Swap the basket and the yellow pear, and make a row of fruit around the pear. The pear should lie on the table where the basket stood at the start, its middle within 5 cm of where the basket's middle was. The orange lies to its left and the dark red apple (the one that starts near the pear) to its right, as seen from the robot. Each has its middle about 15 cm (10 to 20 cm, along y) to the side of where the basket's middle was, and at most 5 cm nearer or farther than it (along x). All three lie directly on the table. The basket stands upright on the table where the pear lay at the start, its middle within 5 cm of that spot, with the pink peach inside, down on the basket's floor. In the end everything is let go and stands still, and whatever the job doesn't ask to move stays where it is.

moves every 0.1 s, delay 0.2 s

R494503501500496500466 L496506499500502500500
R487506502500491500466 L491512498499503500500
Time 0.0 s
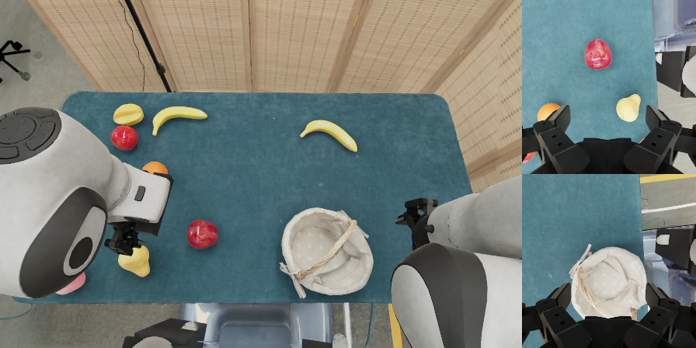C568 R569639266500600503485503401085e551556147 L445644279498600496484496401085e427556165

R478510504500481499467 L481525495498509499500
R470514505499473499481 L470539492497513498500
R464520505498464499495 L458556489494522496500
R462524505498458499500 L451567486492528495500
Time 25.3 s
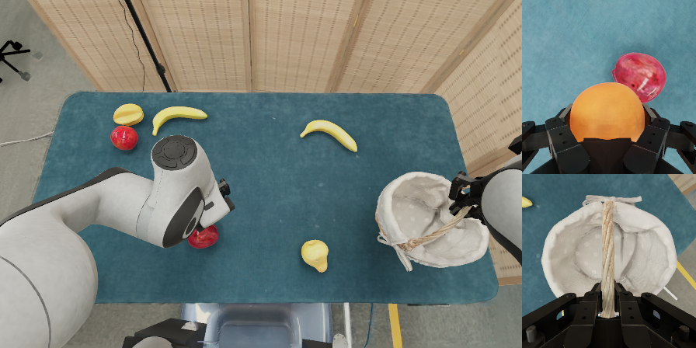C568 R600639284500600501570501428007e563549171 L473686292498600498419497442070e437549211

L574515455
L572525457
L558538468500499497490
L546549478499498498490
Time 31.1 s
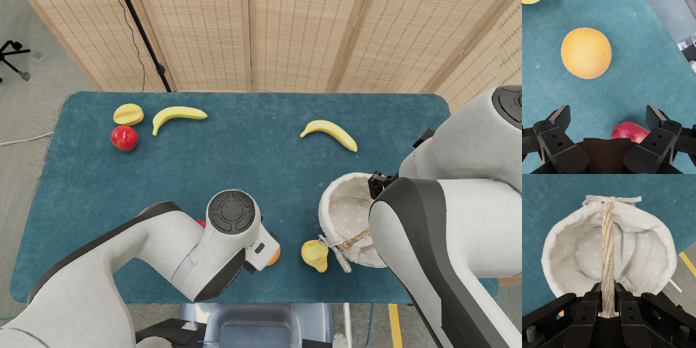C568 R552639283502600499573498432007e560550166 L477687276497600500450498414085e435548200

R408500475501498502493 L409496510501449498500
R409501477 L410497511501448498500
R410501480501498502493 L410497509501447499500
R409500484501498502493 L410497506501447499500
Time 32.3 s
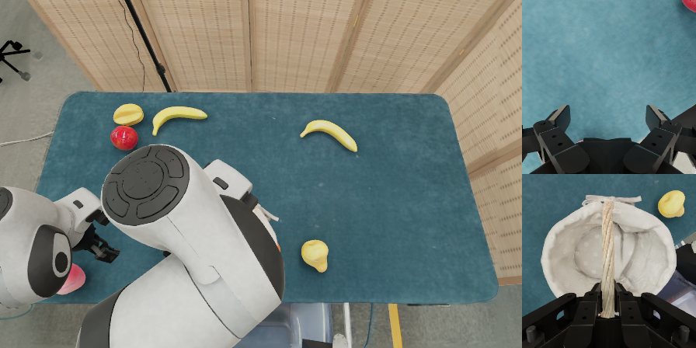C568 R472638269501600501578500438007e549548179 L394687269500600498588499453085e433549190

R465501502 L443507455502471500500
R475500503 L453513464502477500500
R486499503 L468517479502484501500
R493499502 L480522489501489501500
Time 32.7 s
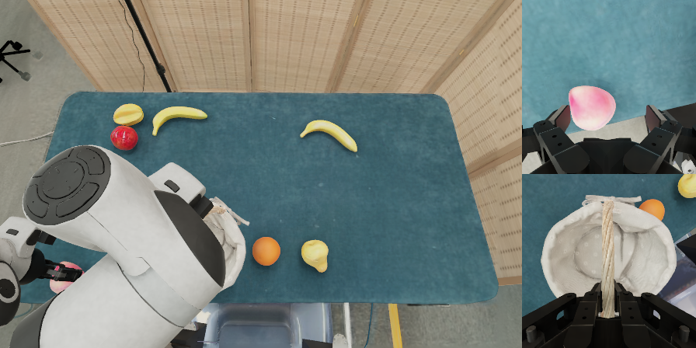C568 R461639269500600500578500437007e546549186 L376688255501600500598499482085e433549189

R498499501 L489520497499494500500
L493516501499497500500
L493511502
L493507504
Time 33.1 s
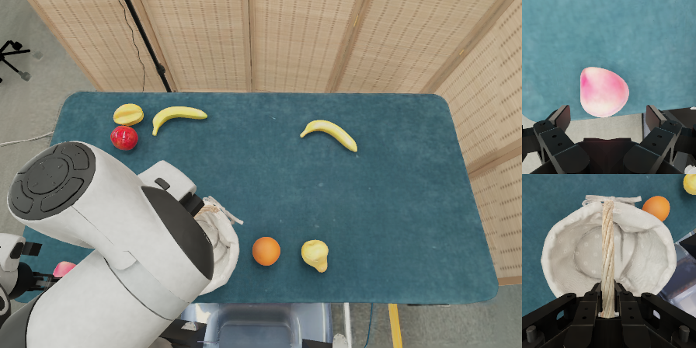C568 R460639270500600500578501437007e545549188 L374691252501600500599499489085e432549191

L493505504
L493504504
R502500501 L493504503
R502500501 L495504503
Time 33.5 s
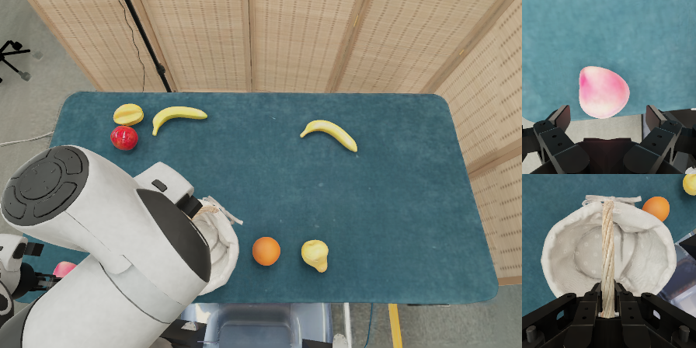C568 R459639269500600501578500437007e545549188 L374692252500600501599500489085e430548192

L496502503
L498501504
L500500503
L501499502
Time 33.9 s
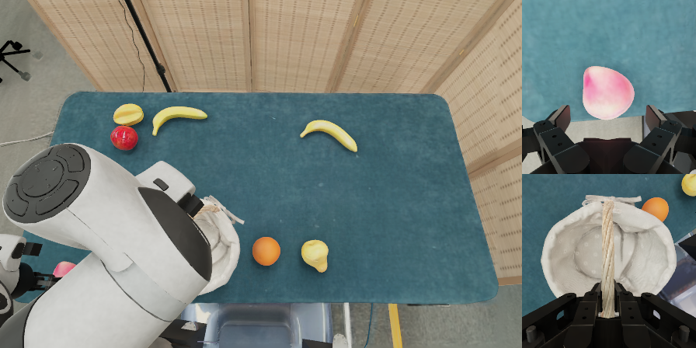C568 R460639270500600501578500437007e544549188 L372693253500600500599500490085e429548194

hold
L501499499
L501499499
L501499499
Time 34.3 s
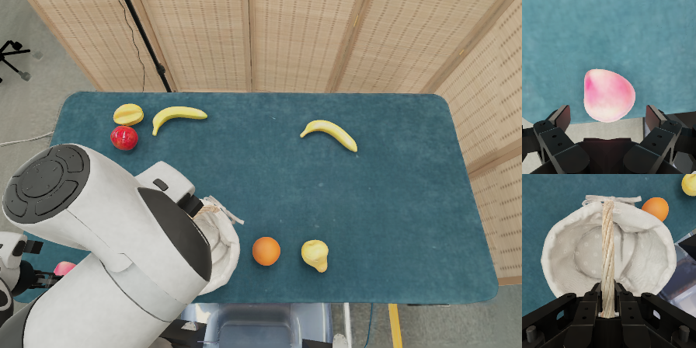C568 R460639270500600501578500437007e544549188 L372693253501600500599499489085e428548195

L501499499
L502499499
L502499499
L502499499
L502499499
L502499499
L502499499
L502499499
L502499499
L502507500500498500500
L502516501500497500500
L502526502500496500500
L501535502500495500500
L500536502499496499500
L499535502498498499500
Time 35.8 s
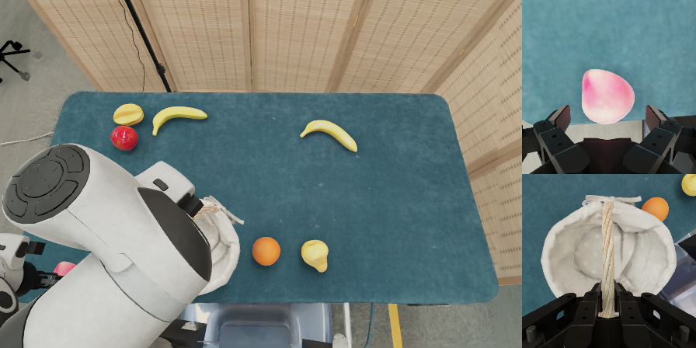C568 R460639270500600501578500437007e544549188 L373696253499600502600501492085e426548198

L497530501
L495526502
L494523502
L493522502
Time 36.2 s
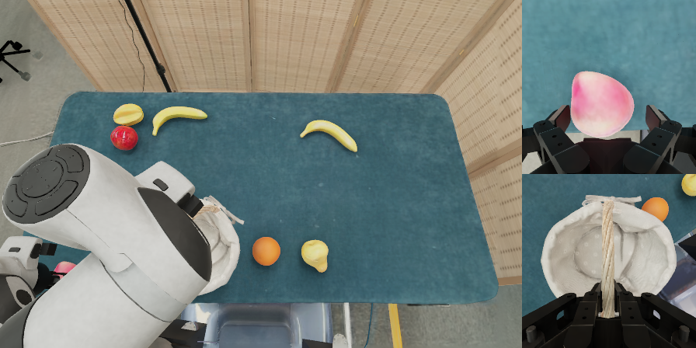C568 R460639270500600501578500437007e544549188 L375704253500600501600500495085e421549207

L492521502
L492521502
L492517503
L492514504
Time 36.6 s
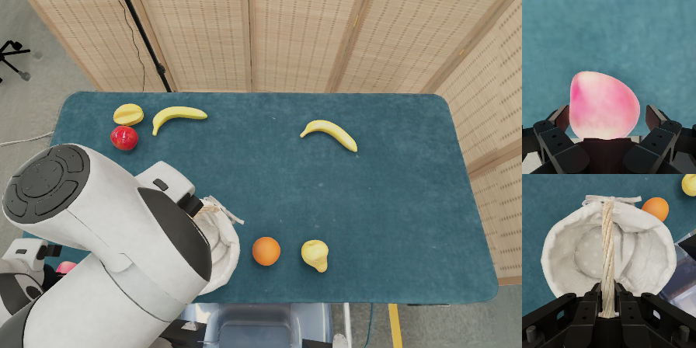C568 R460639270500600501578500437007e544549188 L375707253500600502600500496085e418550212

L493510505
L493508505
L493507505
L494506504
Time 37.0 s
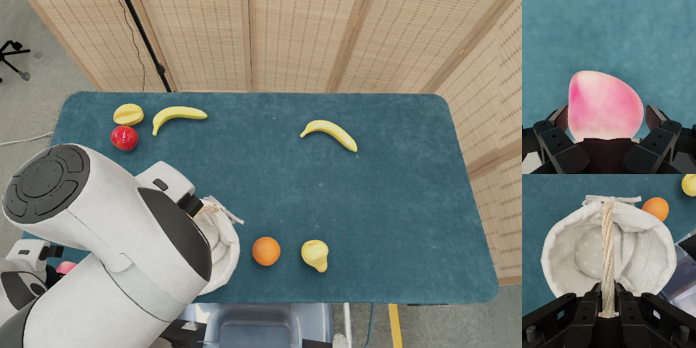C568 R460639270500600501578500437007e544549188 L374709253500600501600500495085e417551215

L495504504499501500492
L496503502499500500492
L498500501499500500460
L499498500499500499460
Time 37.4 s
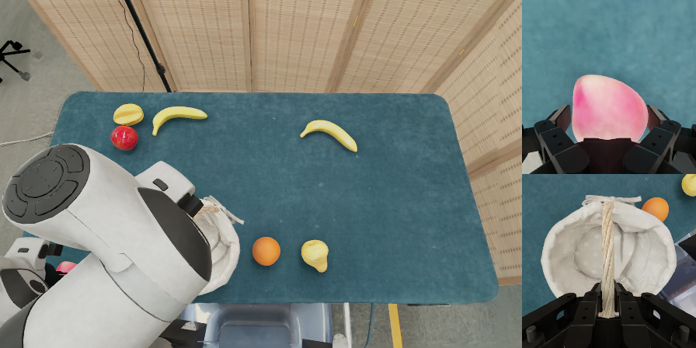C568 R460639270500600501578500437007e544549188 L373710254500600500600500494077e416551216

L500497499499500499460
L500498498499499499460
L500498498499499499460
L501498498499499499460
